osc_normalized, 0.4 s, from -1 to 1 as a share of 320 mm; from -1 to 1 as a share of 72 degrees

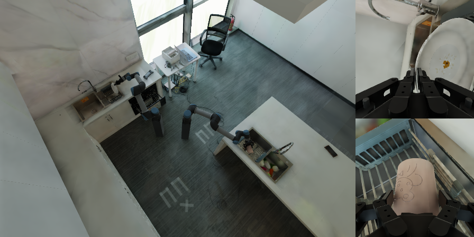R -399 -1198 390, -55 -37 -75, -31 92 -23, 75. L 413 991 535, -65 73 -22, 29 -3 -96, 5. Camera -1284 -242 2874, 45 5 -89, 11 -99 0

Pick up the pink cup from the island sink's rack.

[0.013, 0.012, 0.063, 0.000, 0.000, 0.000, 0.19, -0.002, 0.001, 0.052, 0.000, 0.000, 0.000, 0.99]
